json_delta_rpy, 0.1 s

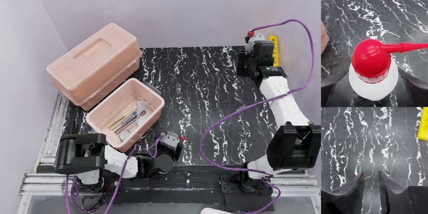R 428 -302 226, 81 1 -59, 0 -100 -1, 23. L 165 -12 79, 88 -42 -22, -43 -90 -1, 57. Camera -176 11 941, 50 3 -86, 1 -100 -3

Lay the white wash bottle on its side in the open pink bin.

{"left": {"position": {"x": 0.0, "y": 0.2, "z": 1.9}, "grip": 0.55}}
